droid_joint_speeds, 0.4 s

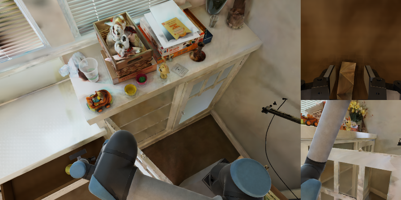R joints -148 -2 70 -174 -104 43, 577 442 3, 34 -8 -94, -22 -97 0, 38. Camera 158 291 1256, 35 -31 -89, -65 -76 1

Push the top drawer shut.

[0.04, -0.24, 0.28, -0.02, -0.01, 0.04, 0.55]
